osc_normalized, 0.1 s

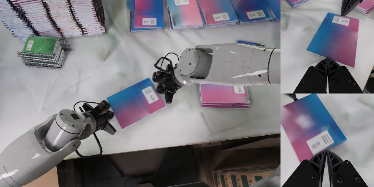R 405 -105 56, 9 40 -91, 98 -18 2, 0. L 330 92 56, 37 -40 -84, -75 -67 -1, 0. Camera 109 8 815, 36 -4 -93, -12 -99 0

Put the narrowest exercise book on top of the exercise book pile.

[-0.005, -0.026, -0.001, 0.001, 0.002, -0.010, 1.00, 0.006, -0.027, 0.001, -0.005, -0.005, -0.012, 1.00]
